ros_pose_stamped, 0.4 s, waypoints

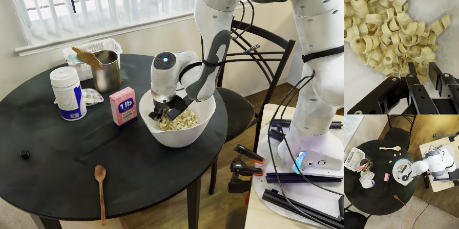R 518 -45 62, 15 -29 -94, 39 90 -22, 24. Camera 185 801 839, 25 -72 -64, -95 -32 0
pose: {position: {x: 0.5182, y: -0.0452, z: 0.0617}, orientation: {x: 0.185, y: 0.968, z: -0.132, w: 0.103}}
gripper: {position: 0.0244}

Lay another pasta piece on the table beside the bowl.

pose: {position: {x: 0.5220, y: -0.0460, z: 0.0593}, orientation: {x: 0.186, y: 0.968, z: -0.133, w: 0.105}}
gripper: {position: 0.0247}
